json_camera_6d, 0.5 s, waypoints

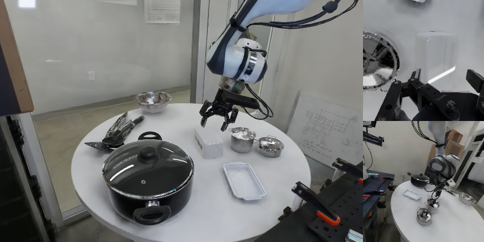R 120 30 878, -33 88 36, -92 -20 -35, 81. Camera 504, 2 -90 -44
{"arm": {"position": [0.120, 0.030, 0.878], "rotation": [0.234, 0.440, -0.867, -0.916, -0.200, -0.349], "gripper": 0.081}}

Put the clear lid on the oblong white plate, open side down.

{"arm": {"position": [0.102, 0.054, 0.897], "rotation": [0.231, 0.444, -0.866, -0.923, -0.181, -0.339], "gripper": 0.082}}
